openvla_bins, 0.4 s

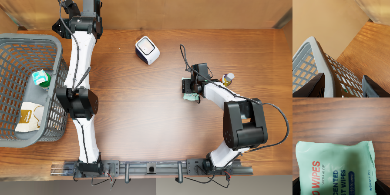R 228 -60 951, -5 -8 100, 100 -2 5, 71. L -346 -274 728, -91 -15 39, 42 -35 84, 40. Camera 896, 0 -33 -95

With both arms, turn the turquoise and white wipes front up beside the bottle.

128 128 128 128 128 128 176 127 133 138 129 129 128 103
